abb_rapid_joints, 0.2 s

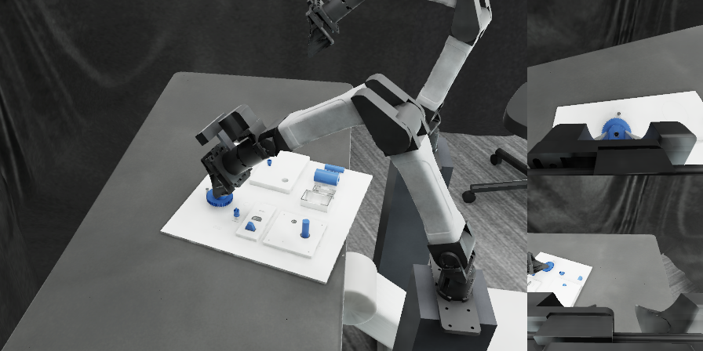R joints -28 75 76 -47 -22 -19, 318 -360 228, 74 4 -67, 2 -100 -4, 74. L joints -23 122 86 -7 0 -1, 500 41 41, 67 -28 -68, -38 -93 1, 30. Camera 287 999 829, 9 -79 -61, -99 -12 0
T_ROB_R: MoveAbsJ [-27.9,75.4,75.9,-46.7,-22.4,-19.1], vmax, fine, tool0;
T_ROB_R: g_MoveTo 74.0;
T_ROB_L: MoveAbsJ [-22.7,122.0,86.1,-7.0,0.1,-0.7], vmax, fine, tool0;
T_ROB_L: g_MoveTo 30.0;

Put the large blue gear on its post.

T_ROB_L: MoveAbsJ [-22.8,123.8,88.7,-10.2,-0.1,-0.6], vmax, fine, tool0;
T_ROB_L: g_MoveTo 0.0;
